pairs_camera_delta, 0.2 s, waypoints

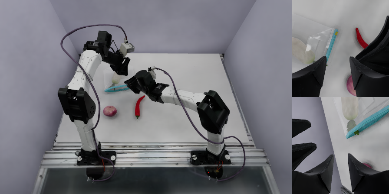R -102 -79 844, -52 -38 76, 48 60 63, 29. L -120 -148 830, 59 13 80, 55 66 -51, 45. Camera 856, 0 -50 -86

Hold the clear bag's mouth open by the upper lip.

R: position x=-4 y=+9 z=+38 rotation rx=-10.4 ry=-1.3 rz=+10.5 grip=+1 | L: position x=+0 y=-1 z=-1 rotation rx=+0.4 ry=+0.1 rz=+0.0 grip=+1
